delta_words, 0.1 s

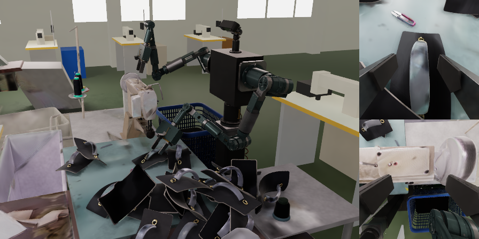R -252 434 2118, -27 96 -8, -30 -1 95, 80. L -122 782 1668, -57 74 -36, -60 -8 80, 63. Camera 853, 0 34 94, 100 0 0

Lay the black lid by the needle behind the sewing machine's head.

R right 1 up 2 L left 11 down 14 near 6 tipaway 0 close 7
